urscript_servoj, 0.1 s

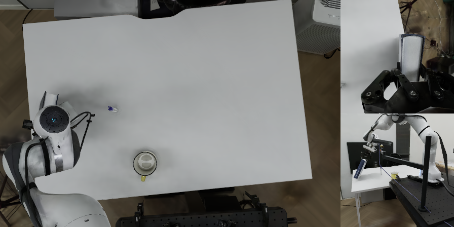R joints 43 42 -6 -91 45 140 20, 551 518 224, -4 47 -88, 24 86 44, 45. Camera 527 79 1237, 4 -1 -100, -9 -100 1
servoj([0.7538, 0.7265, -0.0962, -1.5845, 0.7773, 2.4493, 0.3521])
rq_move(118)

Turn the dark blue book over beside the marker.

servoj([0.6981, 0.6473, 0.0300, -1.8046, 1.0054, 2.7072, 0.0889])
rq_move(239)
